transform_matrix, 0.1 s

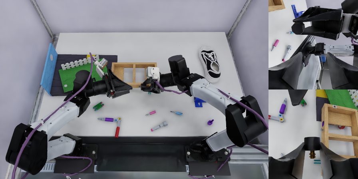R 270 -18 165, 4 93 -37, 98 4 21, 29. L 231 61 217, 38 -91 -16, -18 -24 95, 52. Camera -181 12 955, 48 2 -88, 1 -100 -2
right matrix: -0.209 0.977 0.040 0.270 0.374 0.042 0.927 -0.018 0.904 0.208 -0.374 0.165; gripper: 0.029
left matrix: 0.906 -0.182 0.383 0.231 0.337 -0.239 -0.911 0.061 0.257 0.954 -0.155 0.217; gripper: 0.052

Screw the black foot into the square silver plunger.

right matrix: -0.277 0.950 -0.143 0.260 0.312 0.229 0.922 -0.020 0.909 0.211 -0.360 0.183; gripper: 0.018
left matrix: 0.887 -0.179 0.425 0.242 0.380 -0.238 -0.894 0.044 0.262 0.954 -0.143 0.207
